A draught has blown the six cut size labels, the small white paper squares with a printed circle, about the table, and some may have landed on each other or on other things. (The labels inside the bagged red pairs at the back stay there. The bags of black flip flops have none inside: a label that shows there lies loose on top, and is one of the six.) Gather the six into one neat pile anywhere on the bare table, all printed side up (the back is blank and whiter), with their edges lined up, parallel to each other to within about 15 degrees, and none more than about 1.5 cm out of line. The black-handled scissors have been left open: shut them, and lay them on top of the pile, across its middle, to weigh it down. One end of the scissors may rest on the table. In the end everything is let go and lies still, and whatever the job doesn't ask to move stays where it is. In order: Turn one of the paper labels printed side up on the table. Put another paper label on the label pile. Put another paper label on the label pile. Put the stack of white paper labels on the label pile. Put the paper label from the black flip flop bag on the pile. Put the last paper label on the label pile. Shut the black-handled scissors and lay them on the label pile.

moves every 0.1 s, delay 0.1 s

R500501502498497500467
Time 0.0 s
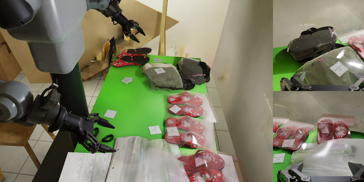C540 R485641353579561510513500401090e337569358 L509639520575559470462501407090e366593538

R500502503497495501467
R499505506494490502477
R498507507491485502493
R498509510488481503500
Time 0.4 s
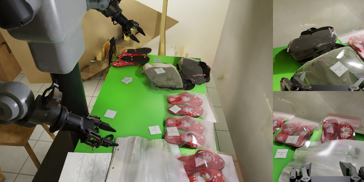C540 R485642355577563514523493403058e339567354 L509639520575559470462501407090e366593538

R498510511486479503500
R499509513487478503500
R498510512487478504500
R499510512486477503500
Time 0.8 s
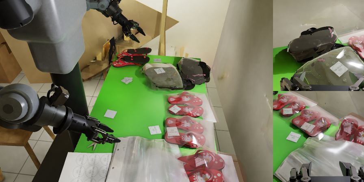C540 R484646360568569523551478417057e345562342 L509639520575559470462501407090e366593538

R499510513486477503500
R498510513486477503500
R499509514487477503500
R499509514487478503500
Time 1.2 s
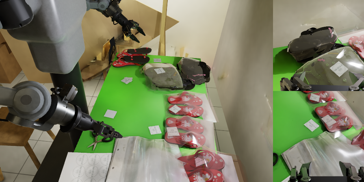C540 R483650365557577529575466444057e355557329 L509639520575559470462501407090e366593538

R499509514486477503500
R499508515487477503500
R500508516487477503500
R499508515486477503500
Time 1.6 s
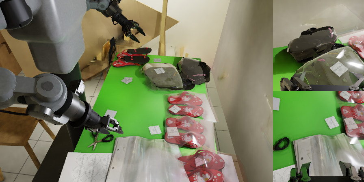C540 R482654369543585529590462478057e369554319 L509639520575559470462501407090e366593538

R499508516487476502500
R499508517487477502500
R499508516487477503500
R499508518487476503500
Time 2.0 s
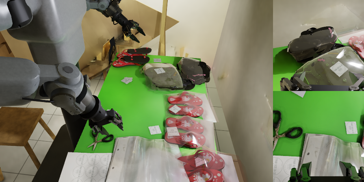C540 R481658374531592523592465515057e386552310 L509639520575559470462501407090e366593538

R500508517487477503500
R497510524488476503500
R497512529489476503500
R490518541491476505500
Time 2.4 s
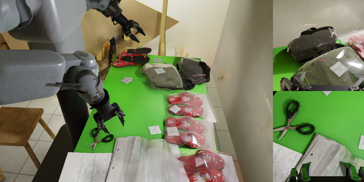C540 R481662380522597513583475549057e411552306 L509639520575559470462501407090e366593538

R488521549493476505500
R484525557494475505500
R483527561494475506500
R481528565494474507500
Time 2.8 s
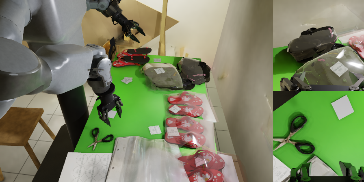C540 R476671398512599508565486575057e448555313 L509639520575559470462501407090e366593538

R484527566495475506500
R485523560496478504500e564535565
R487520553497481504500e546533560
R490515539498487503500
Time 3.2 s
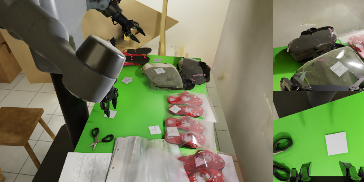C540 R470681420503600502539497592057e480566336 L509639520575559470462501407090e366593538

R494510527498491502500
R496505513499495501500
R499501506e500505503
hold
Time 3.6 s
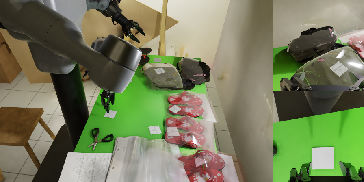C540 R468684429500600500529500596057e487571348 L509639520575559470462501407090e366593538

hold
hold
hold
R500504500
R500509498
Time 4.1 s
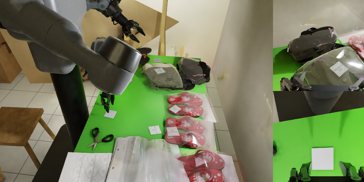C540 R468684429500600500529500596057e487572348 L509639520575559470462501407090e366593538

R499513497
R498515495
R498513496e492512495
R498510497e492512495
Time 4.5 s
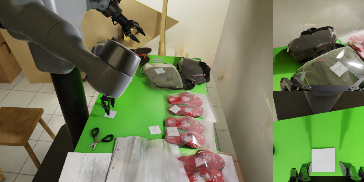C540 R468689429501600500528500596057e486574347 L509639520575559470462501407090e366593538

R498507499
R500504500
R500502500
R500502501
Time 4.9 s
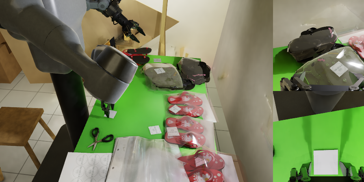C540 R468691428500600500529500596057e484577346 L509639520575559470462501407090e366593538

Re496505496
Re496504496
hold
hold
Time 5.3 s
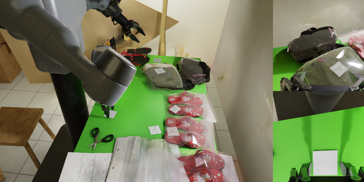C540 R468691428500600500529500596057e484579346 L509639520575559470462501407090e366593538

hold
R500501499
R500502499
hold
hold
hold
hold
R500501500
R500502500
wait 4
R500501500500500500487
R500501500500500500487
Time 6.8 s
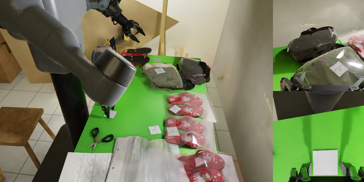C540 R468692428500600500529500596055e483579346 L509639520575559470462501407090e366593538

R500501500500500500491
R499500500
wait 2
R500497499
R500494499
R500486500
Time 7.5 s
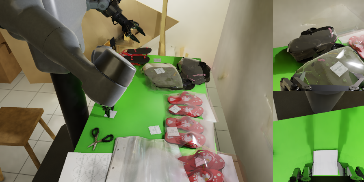C540 R468692428500600500529500596047e483579346 L509639520575559470462501407090e366593538

R500480501
R502481502
R502484501
R502490501
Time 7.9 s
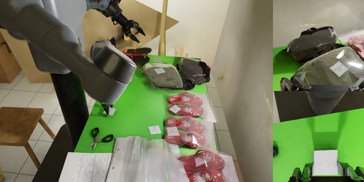C540 R467686428500600500529500596047e484576345 L509639520575559470462501407090e366593538

R502495501
R501497501
R501497501
R501497501
R501497501
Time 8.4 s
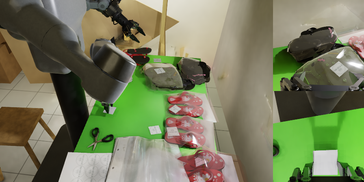C540 R468684428500600500529500596047e484575344 L509639520575559470462501407090e366593538

R501498501
hold
hold
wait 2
R501497500502502501500 L498499496498501501469
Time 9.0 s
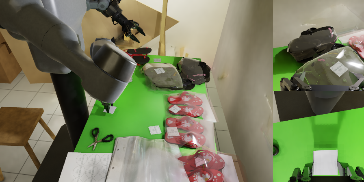C540 R468684428500600500529500596047e484575344 L509639520575559470462501407090e366593538

R502494500503503502500 L496497492495503502469
R505487498505506503500 L493494484491506503478
R506482499506509503500 L491493480488507505494e505484523
R509476497508512504500 L488491474485509507500e508479530
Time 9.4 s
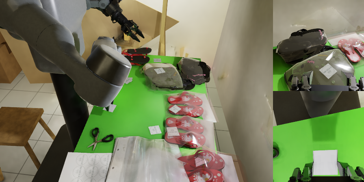C540 R468680428497600505535496594047e480573338 L507636513571557459456490411059e367593541

R510473498510513505500 L485491471483511508500
R513472496510514505500 L484490469482511507500
R512472496510514505500 L486489470482511507500e516483529
R512472496510514505500 L486489468481511508500e520479534
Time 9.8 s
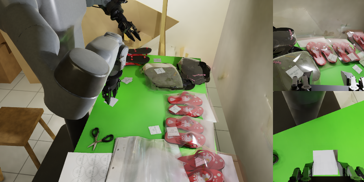C540 R471669429490597520551487585047e469569326 L501631500557549434445463425059e372588551

R512472495510514505500 L483492469482511508500
R513472495510514505500 L484491468482511508500
R513472495509514505500 L486489468482511508500e530490528
R513472495509514505500 L489491468481511508500e538487533
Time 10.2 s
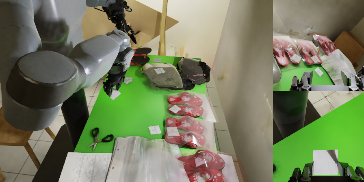C540 R474657428487592537568481571047e455564316 L495625486539533414440438449059e381584561

R512472496510514505500 L488496468482512510500
R512473496510514505500 L492498469482511511500
R512473495510513505500 L496498469482510511500e551505520
R512473495509513505500 L498501469483510511500e556507518
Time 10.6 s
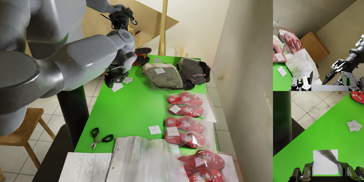C540 R477645428487584552582479554047e443561310 L491622472521511403444420479059e398584571

R513473494509514505500 L497503469484511512500
R513473495510514505500 L499502468483510512500
R513474494509514505500 L500500468482509511500e536539484
R512474494509514506500 L501500468481509512500e535539480
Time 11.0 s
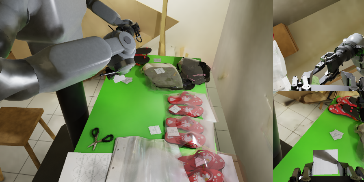C540 R481633428491575566592480534047e431558307 L490621458506487401458410509059e416594571

R512473495509514506500 L500501468482510512500
R513473494509514505500 L500501468483510512500
R512473494509514505500 L501500468483510511500e530536467
R509476495508512505500 L502501472484508510500e531527472
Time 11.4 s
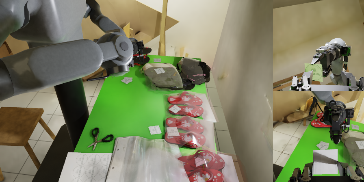C540 R485621427499564577598486513047e421555306 L489620445497461408478411539059e427611560

R508480496507511504500 L501502475487508509500
R507486497505508502500 L500503482491506507500
R504491497503505501500 L501502488494503504500
R502496498 L501502495498501502500e514499500
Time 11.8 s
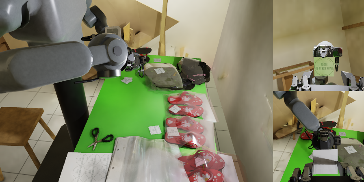C540 R488614426506557582600490499047e414554305 L489620436493445417492417555059e436620550

Le512495505
L499502500
hold
hold
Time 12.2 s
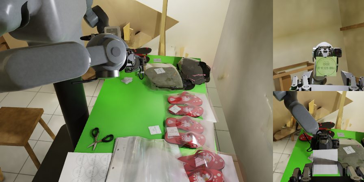C540 R488613426507556582600491498047e413553305 L490620435494444417493418556059e439619550

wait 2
L500497495
L499493490
L498487485e511497502
L497484481e515496502
L496486482
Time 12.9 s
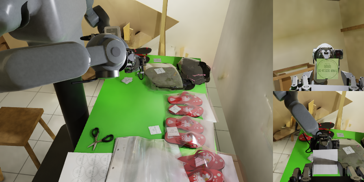C540 R488613426507556582600490498047e413553305 L490617430494444417493417556059e441619550

L496488485
L498491490e513496501
L499494494e516493504
L498499498500501500485
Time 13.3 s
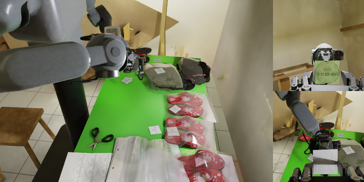C540 R488613426507556582600490498047e413553305 L489613425494444417493418556059e445618550

L498499499500501500485
L499499500500500500490
L500499500500500500495
L500499500500500500495
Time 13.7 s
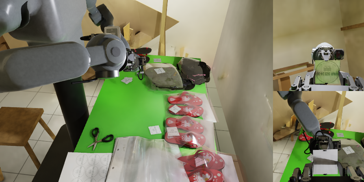C540 R488613426508556582600490498047e413553305 L489613425494444417493417556049e447617550

L500499500500500500495
L500499500500500500505
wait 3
R500500500500500501512
R500500500500500501512
R500500500500500500508
hold
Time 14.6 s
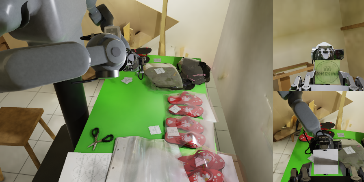C540 R488613426507556582600491498057e413553305 L489613425493444417493418556049e447617550

hold
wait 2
R500498496 L500503503
R500496493 L500505506
R501493480 L501511509503500501500
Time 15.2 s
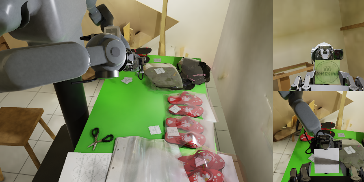C540 R487613425507556582600491498058e412553305 L489613425493444417493418556049e447617551

R502491469 L502516511507500501500e510484516
R505494452 L502522509513500502500e511476524
R505497442 L502524506518500501500
R507506434 L501522502520500502500
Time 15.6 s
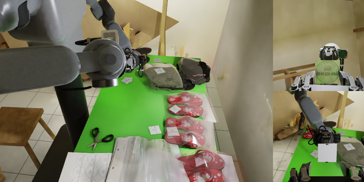C540 R487610411505556583600491500058e404551306 L490621429495456410495410544049e449610558

R507512432 L501522500522500503500
R505518438 L500522500523500503500e507469523
R503520447 L500521500523501502500e510469520
R501516464 L500521499523501502500
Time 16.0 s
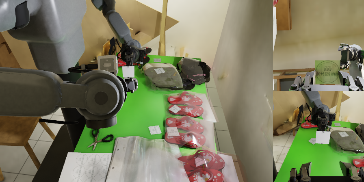C540 R489614387507556583599490499058e397549307 L492633430498489401499401511049e450599567

R501511476 L501520498523500503500
R499506488 L500521498523501503500
R499503496 L500519498523501502500
L502520499523500502500e515489501
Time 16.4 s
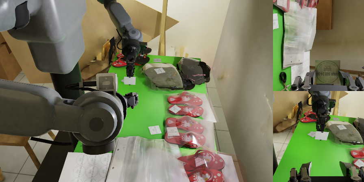C540 R489618378508556582599490497058e396549307 L493644429498526403504403474049e453592571

L503520499522499502500e518494497
L504521499523498502500
L505520498523497502500
L506519497522497502500
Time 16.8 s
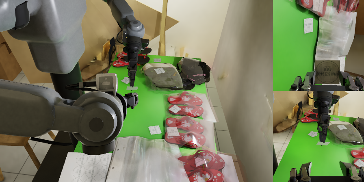C540 R489618378508556582600490497058e396549307 L495655431499559419510419442049e460591569

L507520497521496502500
L508521497521495502500
L507521498522495502500
L508522498523495502500
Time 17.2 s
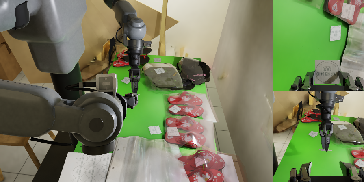C540 R489618378507556582600491497058e396549307 L498665431501583444518444419049e470598558

L509523499523495502500e529522453
L510524499523495502500e530516451
L511525499523495502500
L511522500520496502500
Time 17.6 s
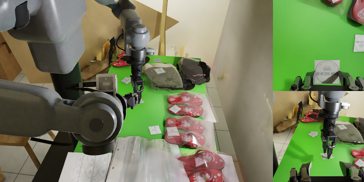C540 R489618378507556582600491497058e396549307 L502675432501597476526476406049e482606539

L509520501518496502500
L508515502513497501500e527487472
L506510500508498500500e524483482
L506505503504499499500
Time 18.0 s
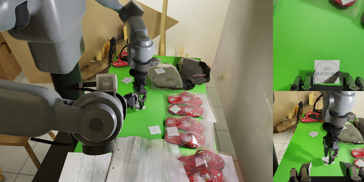C540 R489618378507556582600491497058e396549307 L504681432499600498531498405049e492605524

L501502500
hold
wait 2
L506505501
L511510503
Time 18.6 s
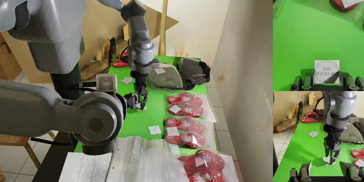C540 R489618378507556582600491497058e396549307 L505682432500600500532500405049e495603523

L514515505e510488500
L515517506e512485499
L514514508
L506512505
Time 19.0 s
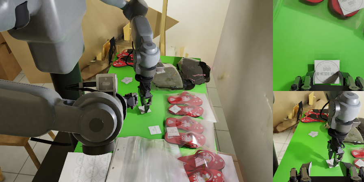C540 R489618378507556582600491497058e396549307 L510688433500600499531499405049e497600523

L501508502
L499506501e507491498
L499503500500500500514e508490498
L502500501501500499510
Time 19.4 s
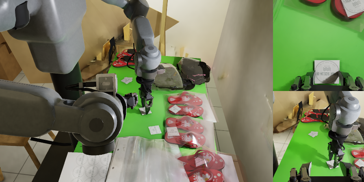C540 R489618378507556582600491497058e396549307 L511691434499600500532500405050e498598523

L500500499500500500506
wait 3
L500497500
L500494500
L500486500
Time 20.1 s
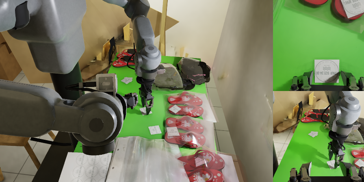C540 R489618378507556582600491497058e396549307 L511691434500600500532500405058e499597522

L500481500
L501482500e508487502
L501486501e508487501
L502493502
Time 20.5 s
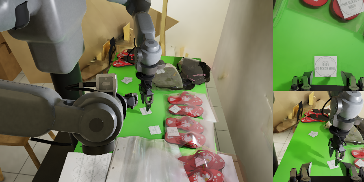C540 R489618378507556582600491497058e396549307 L511684433499600500532500405058e501594523

L500498502
L499500502
L500500502
L500500502
L500500502
hold
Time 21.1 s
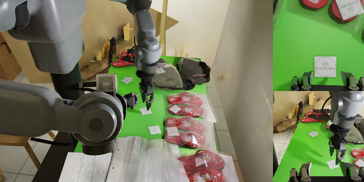C540 R489618378507556582600491497058e396549307 L511683433500600499532500405058e502593523

hold
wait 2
R503505503499502502500 L497499507501498500500
R506510505498504503500 L494497513501497500500
R510520512496508506500 L487494526500494500500
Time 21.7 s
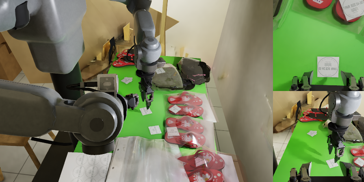C540 R490619378509557582600492495058e397549307 L510682436500600500534501406058e501592526

R514528516494512508500 L482492536499491500500
R515535523492515510500 L475491547499489500500
R518540526491517512500 L472489550499487500500
R517541528492517512500 L470493553500487500500
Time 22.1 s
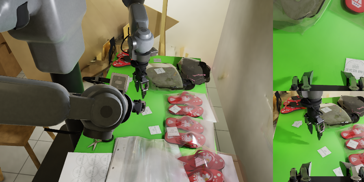C540 R498632384518567572596503473058e402550306 L503680453500600501548501412058e494589542

R517540529492516512500 L471497552500487500500
R515538527491516512500 L470503554499487500500
R514535525491516512500 L470507554499487500500
R511533522490516512500 L473509548500488501500
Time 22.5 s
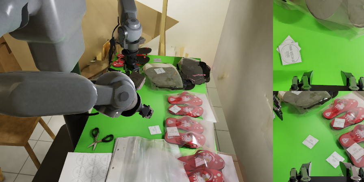C540 R507649392523580555583514446058e416554306 L493679476501600500565500424058e478583563

R511531520489515511500 L476509541500490501500e458486529
R511528520489515511500 L483506529500493500500e467491520
R513525515487515511500 L488504519500495500500
R517524509485514510500 L496501506
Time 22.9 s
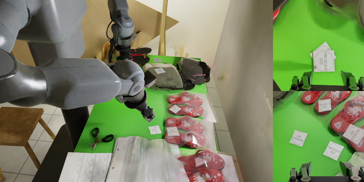C540 R511663398519591536561518423058e440555309 L484683492500600501575501434058e463577574

R514527514488514510500 L498501502
R513529514488515510500
R513529515488516511500e570495549
R513524515489513510500e563490551
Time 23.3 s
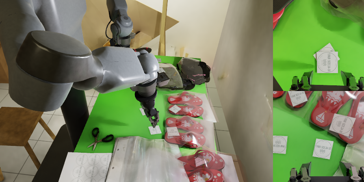C540 R515675401510598515536510407058e465555321 L483683493500600501576500434058e461576575

R515520508488510508500 Le495505500
R512514507492508505500 Le494506500
R507511507496505503500
R503505504e512495514
